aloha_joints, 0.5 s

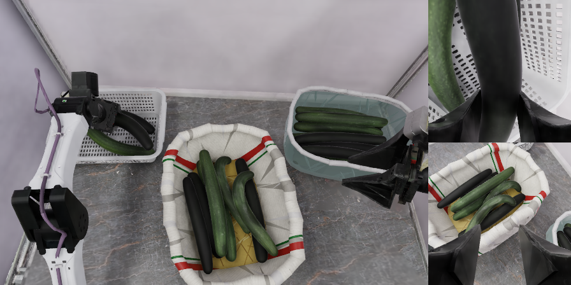R joints -15 86 118 -90 -68 -56, 280 -227 416, 42 85 -32, 89 -45 -2, 45. L joints 3 137 131 -53 -7 -72, 581 320 122, 50 13 -86, 85 -26 46, 37. Camera 70 20 888, 49 -1 -87, 0 -100 1
[0.047, 2.384, 2.282, -0.924, -0.116, -1.255, 0.43, -0.261, 1.508, 2.051, -1.570, -1.183, -0.972, 0.52]

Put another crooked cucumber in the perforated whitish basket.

[0.048, 2.528, 2.304, -0.776, -0.309, -1.372, 0.26, -0.261, 1.508, 2.051, -1.570, -1.183, -0.972, 0.52]
